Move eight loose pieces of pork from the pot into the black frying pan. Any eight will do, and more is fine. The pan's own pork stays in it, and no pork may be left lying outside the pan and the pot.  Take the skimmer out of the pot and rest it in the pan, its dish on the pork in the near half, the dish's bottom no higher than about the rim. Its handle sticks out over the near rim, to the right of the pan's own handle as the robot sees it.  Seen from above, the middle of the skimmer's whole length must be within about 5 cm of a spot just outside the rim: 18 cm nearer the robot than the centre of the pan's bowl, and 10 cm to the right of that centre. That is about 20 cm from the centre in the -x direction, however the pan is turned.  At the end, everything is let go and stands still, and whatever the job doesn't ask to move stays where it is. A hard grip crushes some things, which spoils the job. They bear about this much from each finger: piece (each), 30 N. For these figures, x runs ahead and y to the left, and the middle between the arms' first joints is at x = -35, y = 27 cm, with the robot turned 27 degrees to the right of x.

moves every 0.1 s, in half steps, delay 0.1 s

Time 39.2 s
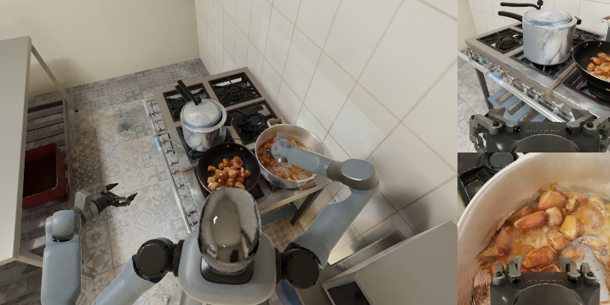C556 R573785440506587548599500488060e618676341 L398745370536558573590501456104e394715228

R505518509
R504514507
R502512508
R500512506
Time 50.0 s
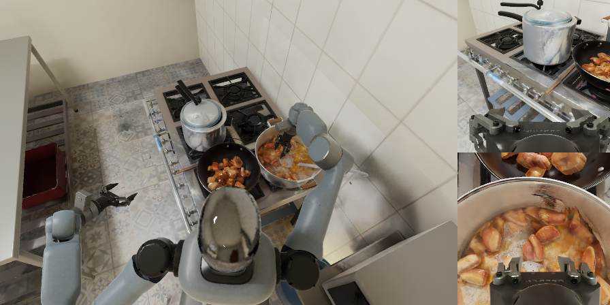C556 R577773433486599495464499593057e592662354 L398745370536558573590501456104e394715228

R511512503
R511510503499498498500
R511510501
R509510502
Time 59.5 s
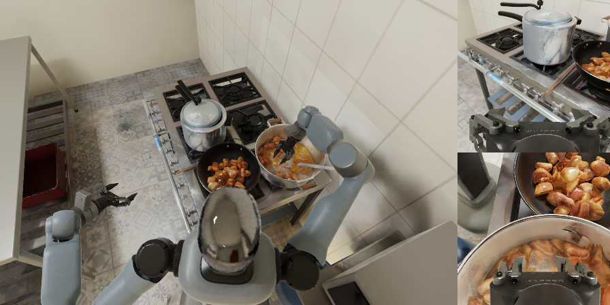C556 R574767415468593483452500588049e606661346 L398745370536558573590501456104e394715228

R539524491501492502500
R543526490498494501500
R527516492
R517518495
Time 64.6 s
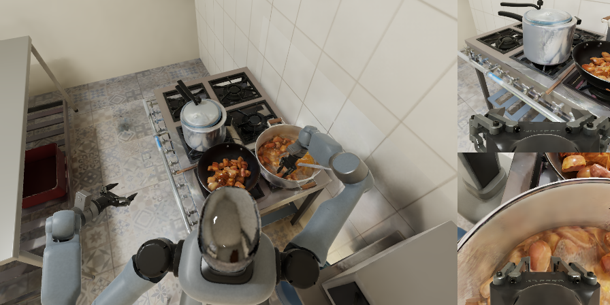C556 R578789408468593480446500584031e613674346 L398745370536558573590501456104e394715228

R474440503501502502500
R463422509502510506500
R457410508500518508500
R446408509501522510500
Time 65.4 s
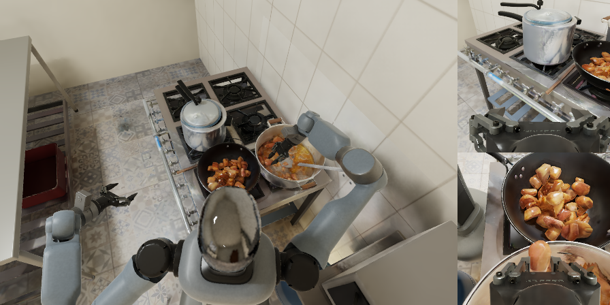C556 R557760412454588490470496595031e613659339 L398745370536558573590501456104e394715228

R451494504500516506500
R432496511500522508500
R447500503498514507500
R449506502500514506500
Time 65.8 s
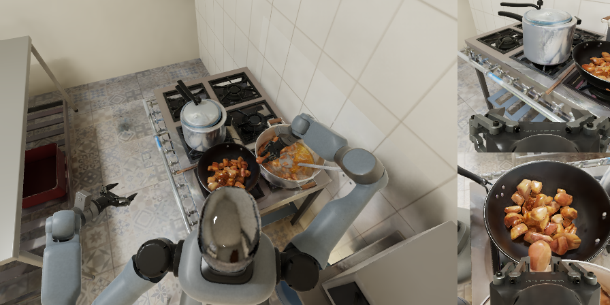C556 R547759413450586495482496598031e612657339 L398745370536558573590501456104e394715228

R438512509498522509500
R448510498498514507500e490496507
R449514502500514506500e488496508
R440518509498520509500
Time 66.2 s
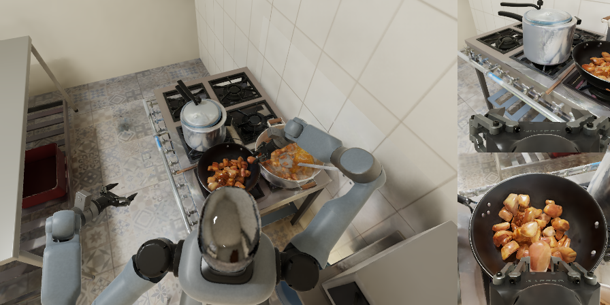C556 R537761415445584502495495600031e611658340 L398745370536558573590501456104e394715228

R452516499498514507500
R452518499498514507500
R440520509498520509500
R450520500498514507500
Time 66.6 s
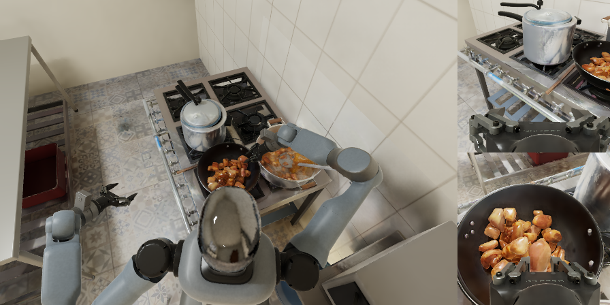C556 R527764418441580509509495599031e610659342 L398745370536558573590501456104e394715228

R449522498498514507500
R442526508500520508500
R451524497498512507500e480506518
R453526497497510505500e477508521
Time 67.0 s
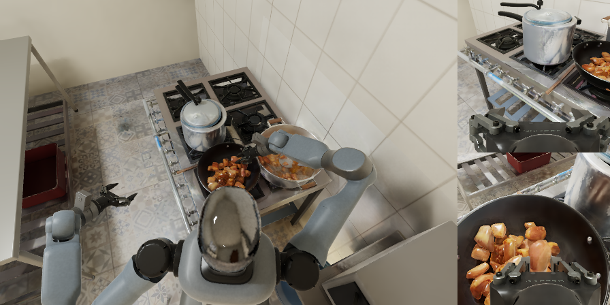C556 R516768419438577516522497598031e608663345 L398745370536558573590501456104e394715228

R449532511499516504500
R454528499497510505500
R458528498499508504500
R457528508499512504500
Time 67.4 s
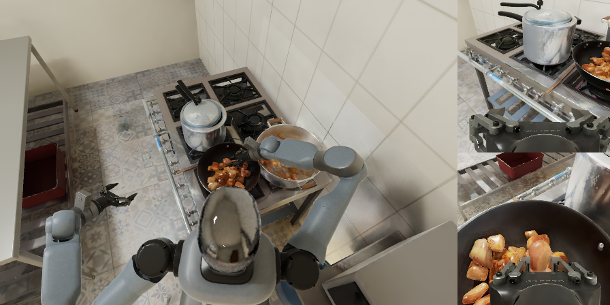C556 R507774420438575522531498595031e604666349 L398745370536558573590501456104e394715228

R455532496497508505500
R475518499
R482514501501502502500
R481516506
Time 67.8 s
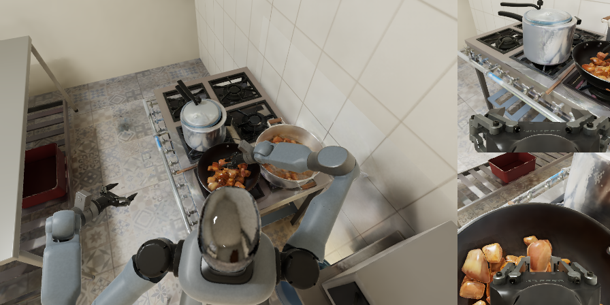C556 R500779421437574525536499593031e601670353 L398745370536558573590501456104e394715228

R482518501499502502500
R487514504
R488510503e486502508
R488510503500502500500e486500508
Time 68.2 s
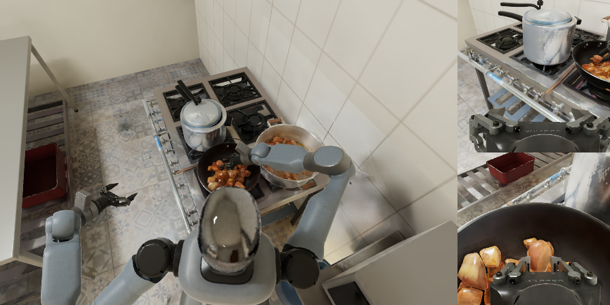C556 R497782421437573525537500593031e599672354 L398745370536558573590501456104e394715228

R492512502
R490512503
R490510503500502500500
R494504502501502502515
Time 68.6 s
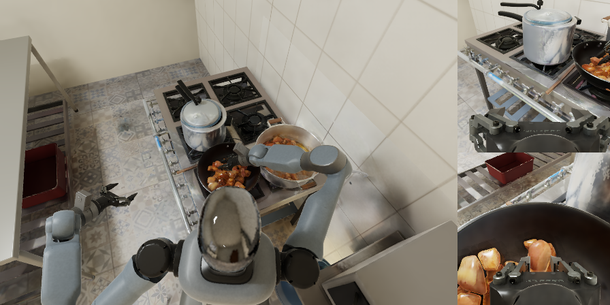C556 R496784422437573526537500593031e597673356 L398745370536558573590501456104e394715228

R498500501501502502515
R500500500500500500511
hold
hold
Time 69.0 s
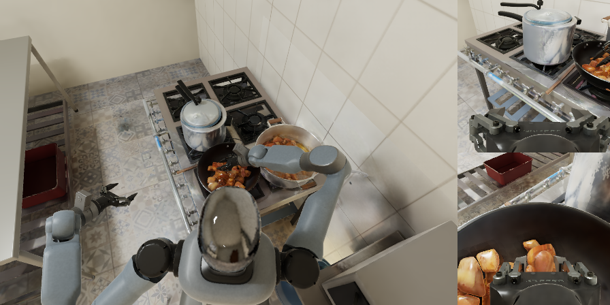C556 R495784422437573526538500592044e597673356 L398745370536558573590501456104e394715228

hold
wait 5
R520470503
R538440504
R564424513500494492520
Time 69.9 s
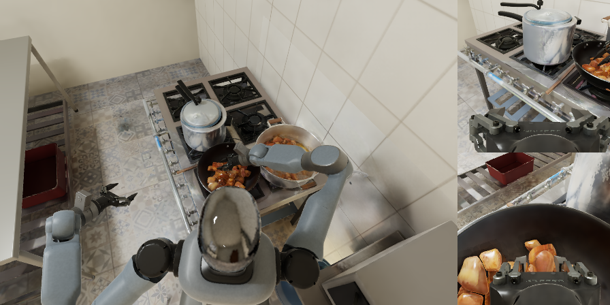C556 R497781422437573525538500593045e598671354 L398745370536558573590501456104e394715228

R578430511499486484520
R586430525502482479514
R592432530500480477500
R581446529500482479500e475446486
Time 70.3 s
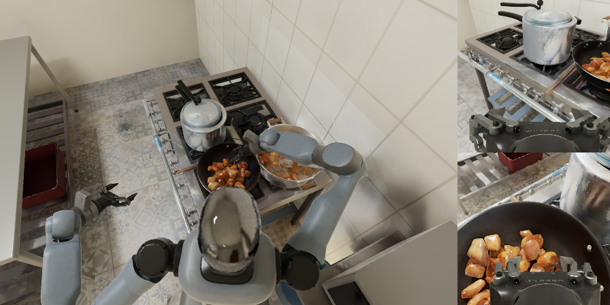C556 R512767423443581517526498597064e601659348 L398745370536558573590501456104e394715228

R572458527503486480500e473456491
R551478517502490485500
R552482516501488487500
R565486515499484484500
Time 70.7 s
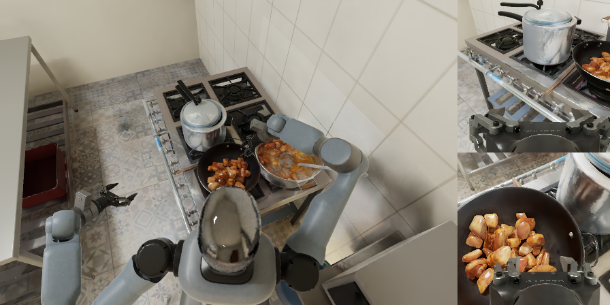C556 R525759427452587511514496599064e596652347 L398745370536558573590501456104e394715228

R554486520500490485500
R551496519500490485500
R565506517499484482500
R552506516501490487500
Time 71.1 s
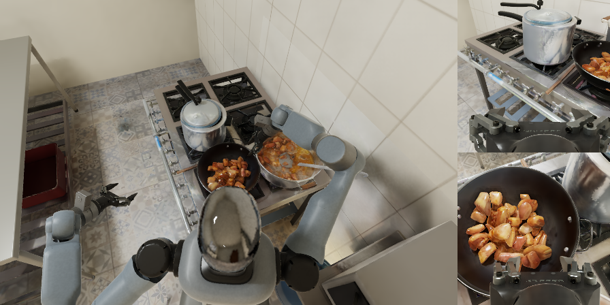C556 R538758429463593504501496600064e593651348 L398745370536558573590501456104e394715228

R551514517501490487500
R562526511499484484500
R549522513499490488500
R549520513499492488500
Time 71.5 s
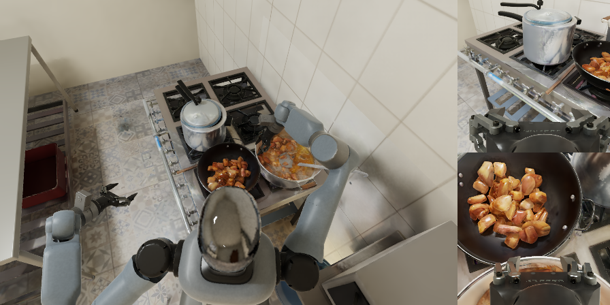C556 R548761432471596501492497600064e590653351 L398745370536558573590501456104e394715228

R561526516500486485500
R549524511499490488500
R545526510499494490500
R545526512499492490500
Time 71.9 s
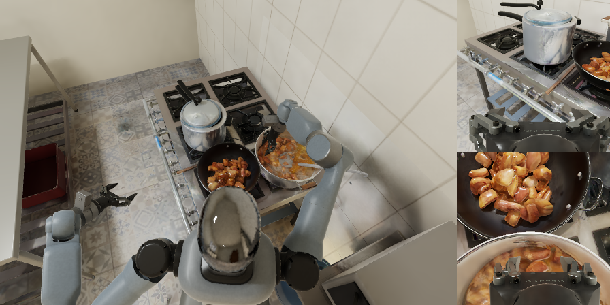C556 R557765434479598499485498599064e588656353 L398745370536558573590501456104e394715228

R548528509499492490500
R529516506501496496500
R518518503499498498500
R518522503
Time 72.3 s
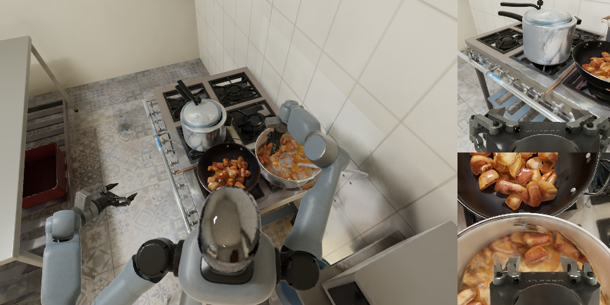C556 R563769435483599498480499598064e587659355 L398745370536558573590501456104e394715228

R517526501499498496500
R513520502
R511516503e509514502
R513514501e513514501
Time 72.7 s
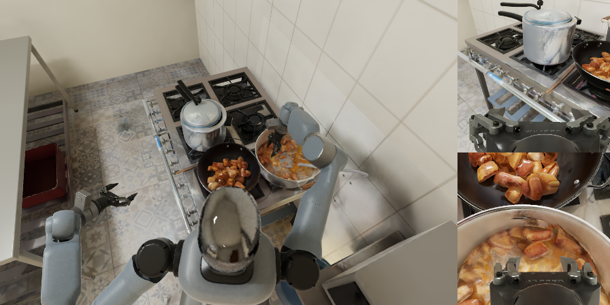C556 R566773436485599497479500598064e587662356 L398745370536558573590501456104e394715228

R508514500500500500500
R507514502
R507512502499498498500
R505506503
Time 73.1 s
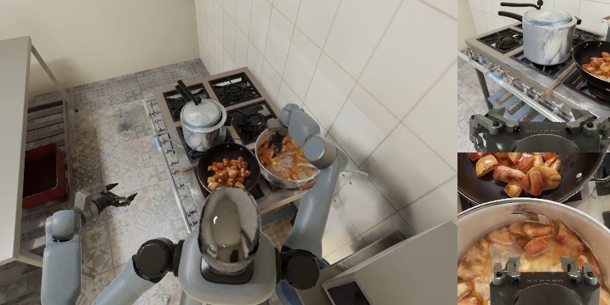C556 R568775436485599497479500598064e588664357 L398745370536558573590501456104e394715228

hold
hold
R503502497
R503502497
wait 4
R491514498
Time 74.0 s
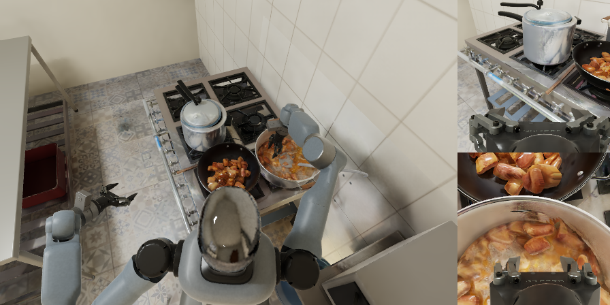C556 R568776436486599497478500598064e588665357 L398745370536558573590501456104e394715228

R482526497
R481540493
R486542494
R490536495
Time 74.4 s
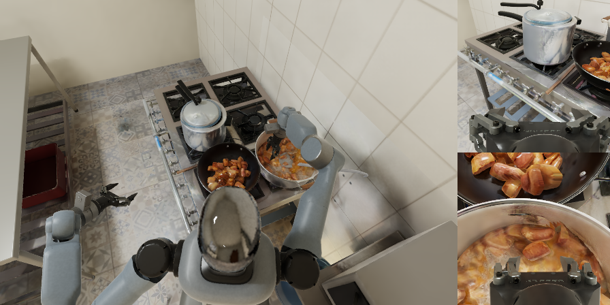C556 R565782436486599497478500598064e587667358 L398745370536558573590501456104e394715228

R493528498
R496524499
R496520499e509516502
R498516501e511514501
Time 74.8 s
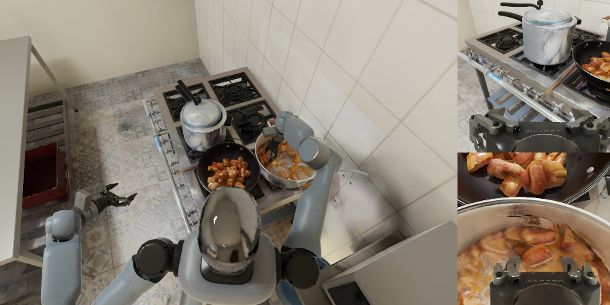C556 R565787435486599497478500597064e587670359 L398745370536558573590501456104e394715228

R494514500
R496514501
R494512502
R494510502
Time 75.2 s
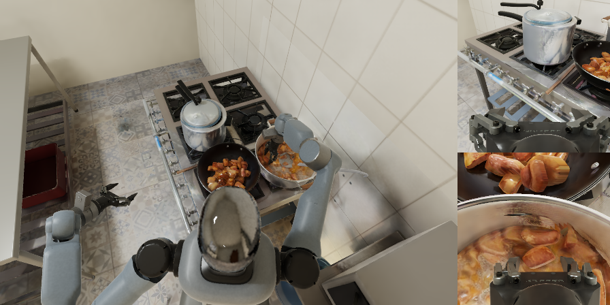C556 R564790435486599497478500598064e588672359 L398745370536558573590501456104e394715228

R494504502502500499494
R497500503502500499494
R498498501500500500488e508506498
R498498501500500500488e506506498
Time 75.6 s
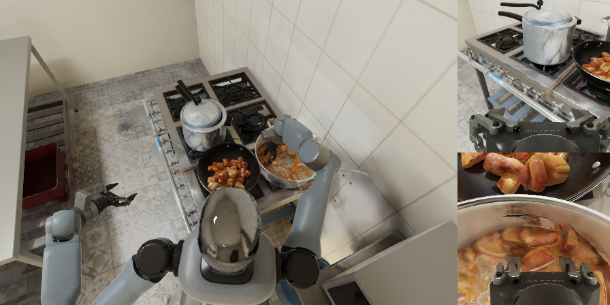C556 R564791435487599497478500598059e588672360 L398745370536558573590501456104e394715228

R496500501501502502488
R498500501501500502488
R498500501500500500488
R498500501500500500488
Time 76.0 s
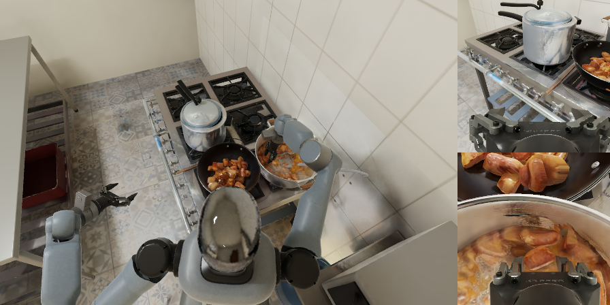C556 R564791435486599497478500598050e588673359 L398745370536558573590501456104e394715228

R498500501500500500488
R500502500500500500494
R500502500500500500494
R500500500500500500494
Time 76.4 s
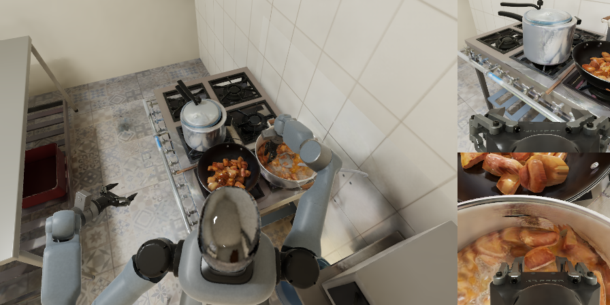C556 R564791435486599497478499598049e588673359 L398745370536558573590501456104e394715228

R500500500500500500504
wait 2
R494486495
R490470493
R484446494501502502500
R480430495501506502500
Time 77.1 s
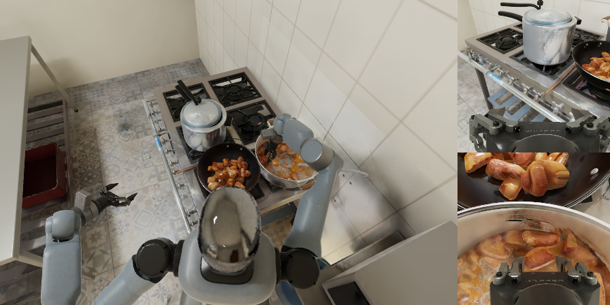C556 R562787434486599497479500598049e589670358 L398745370536558573590501456104e394715228

R474414497504518505500
R466404499504528507500
R465410502505532509500
R461420501505534509500
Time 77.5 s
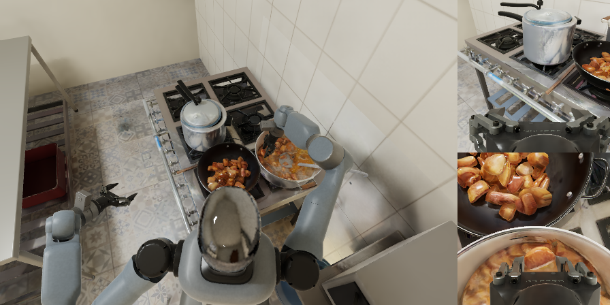C556 R557771434482598502495497600049e591660353 L398745370536558573590501456104e394715228

R454442501505534509500
R441456504505534509500
R434480500505534509500
R434496500505532509500
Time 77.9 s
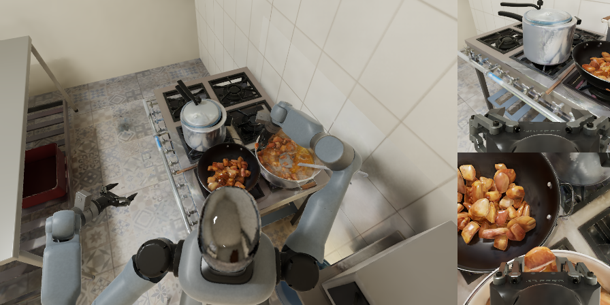C556 R545760436477596513526493596049e593653349 L398745370536558573590501456104e394715228

R437512497505532509500e485486500
R437520499505534509500e478486502
R445526497504534507500
R446528499502534508500
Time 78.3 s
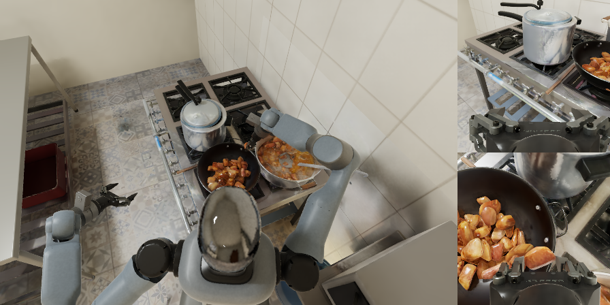C556 R532763437475594524551492586049e590652350 L398745370536558573590501456104e394715228

R441532496503532510500e468496513
R439532499505532509500e454488513
R446534499504534505500
R444538501504534507500
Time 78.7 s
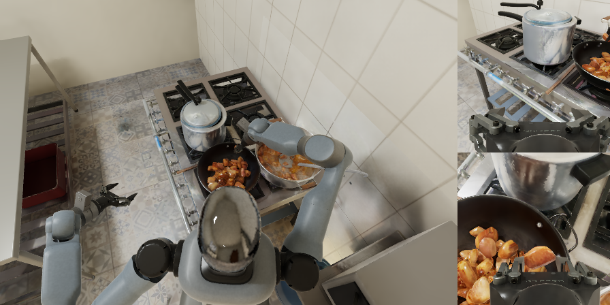C556 R520769438476591533572494569049e585653353 L398745370536558573590501456104e394715228

R437542497503530510500
R439542497502530508500e457522525
R460528499502520506500e468516518
R462530498503516503500
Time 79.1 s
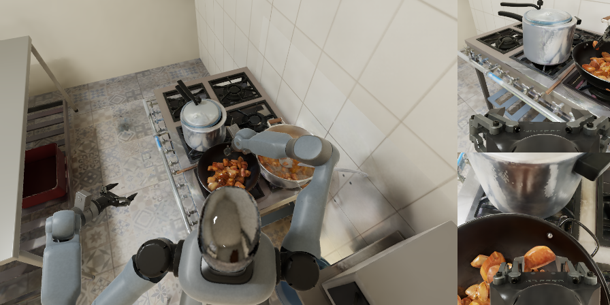C556 R509776438478589539584497554049e579658357 L398745370536558573590501456104e394715228

R464532506503520503500
R454534499501516504500
R478516504501510504500e508542514
R487514506e520546511
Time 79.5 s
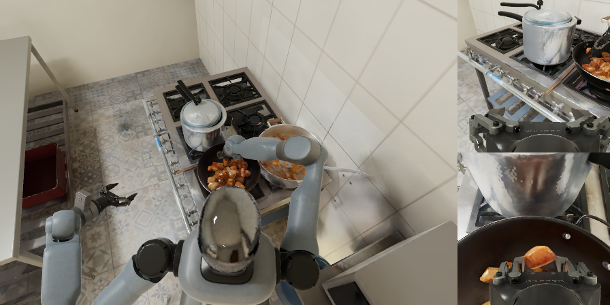C556 R501783438481588543590499543049e574663361 L398745370536558573590501456104e394715228

R487520506501504502500
R484520502502504501500
R486514502502504501500
R492512502e510534507
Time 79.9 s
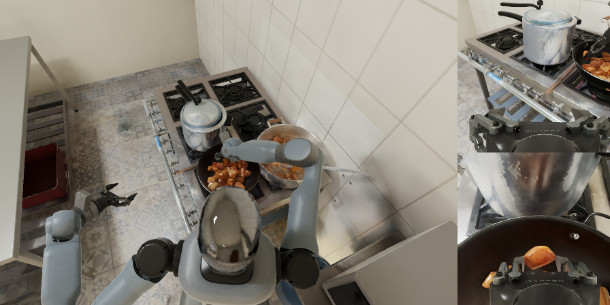C556 R499786439481588544591499541049e575670363 L398745370536558573590501456104e394715228

R492510502500502500500e514538506
R495512504
R491508505501504502500
R493508504
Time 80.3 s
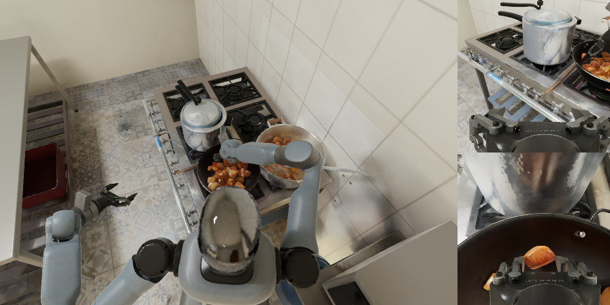C556 R497789439481588545592500539049e576676364 L398745370536558573590501456104e394715228

R494504502500500500514e505518503
R499500504500500500511e509514502
R501498504500502500507
R503498503
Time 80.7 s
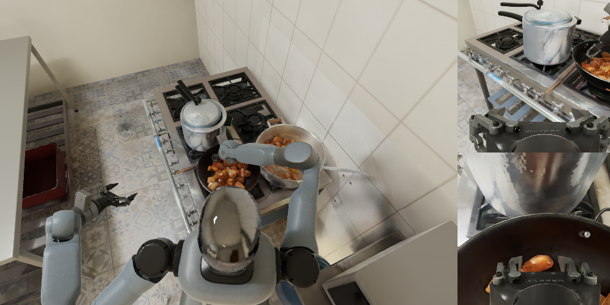C556 R496790439481588545592500539058e576678364 L398745370536558573590501456104e394715228

hold
hold
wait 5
R518470499
R536440496
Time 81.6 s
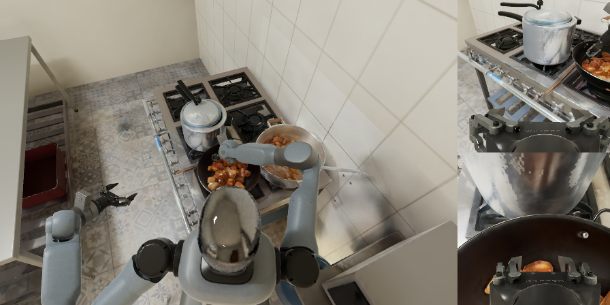C556 R497789439482588544592500538059e577677364 L398745370536558573590501456104e394715228

R559422504502510501494
R570424503501518502494
R578428503500524500488
R581430506502526499488
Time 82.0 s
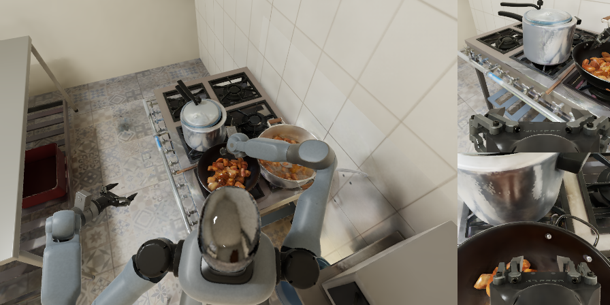C556 R510775440486588546596500529053e587669359 L398745370536558573590501456104e394715228

R578438505502526499488
R578444505500528500491
R570456505500526500494
R567464508502524501500e538506481
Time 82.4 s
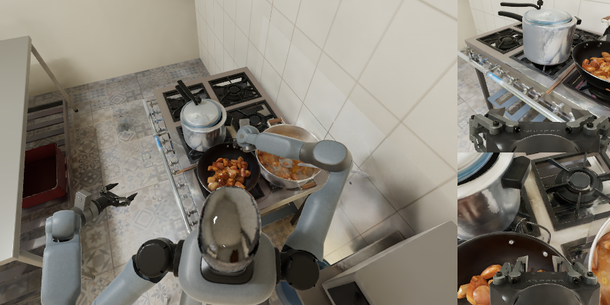C556 R527763441496588548600499509039e595662353 L398745370536558573590501456104e394715228

R542480502500516500500e535520490
R544488502498516501500
R557488502499522502500
R552488506502518501500
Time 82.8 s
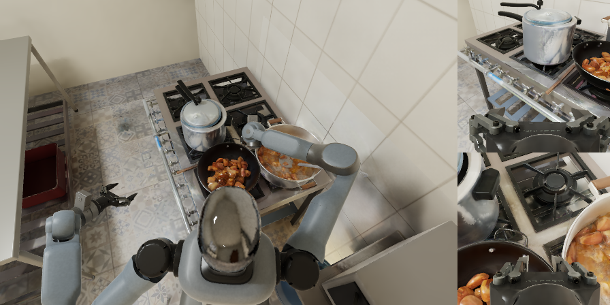C556 R537758441503588548600500495037e601664350 L398745370536558573590501456104e394715228

R552498506502516499500e529530494
R563508503499522498500e534540494
R551510502498518501500
R545516504501516502500
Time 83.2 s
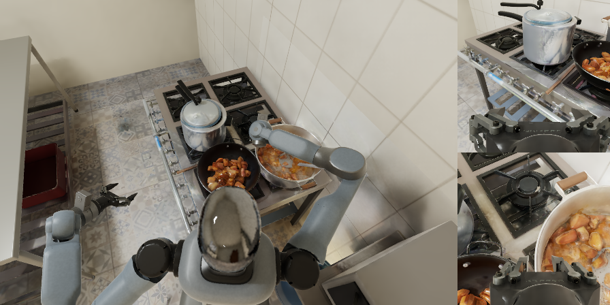C556 R549758443510587548598499481037e606668348 L398745370536558573590501456104e394715228

R558524506500522500500e524538495
R551524502498516499500e522544498
R545524504501516502500
R557524504501520502500
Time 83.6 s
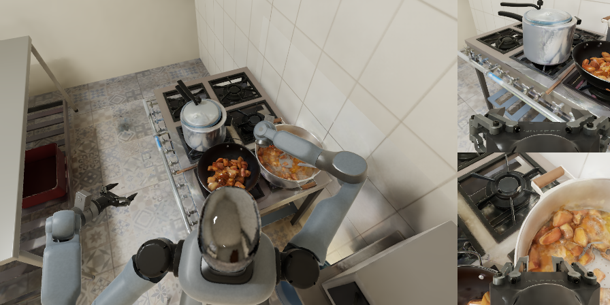C556 R559762444515587546595500468037e610675348 L398745370536558573590501456104e394715228

R551522502499516498500
R551524502499514498500e517534495
R559530504500516500500e521540492
R552528502498514501500
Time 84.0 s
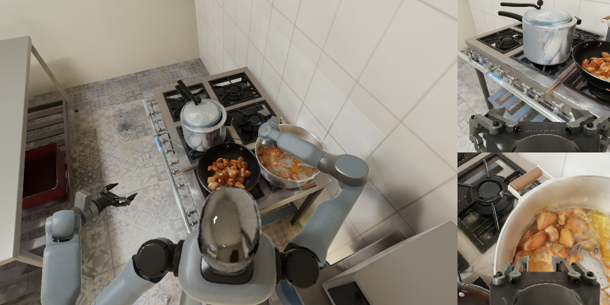C556 R569766444520587544591500459037e613678347 L398745370536558573590501456104e394715228

R545522504500512500500
R545522504500512500500
R551528502500512500500e514530492
R532518501500506500500e511530495
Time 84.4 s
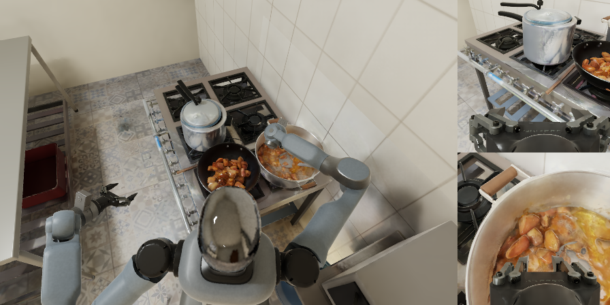C556 R578770445524587542587500451037e615682346 L398745370536558573590501456104e394715228

R519518501500504500500
R516518504
R518520503500504500500
R519518501
